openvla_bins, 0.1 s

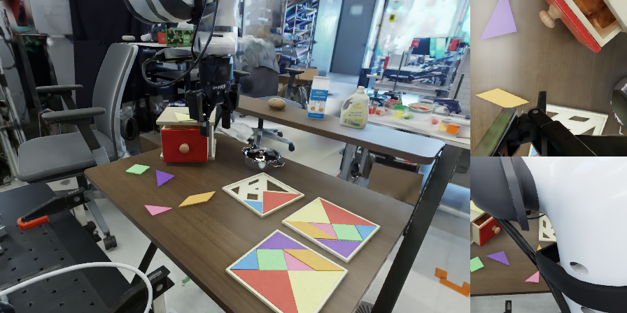R -45 -62 626, -3 90 43, 62 -32 72, 70. Camera 318, 4 -91 -41

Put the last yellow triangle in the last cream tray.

118 117 138 128 122 126 204
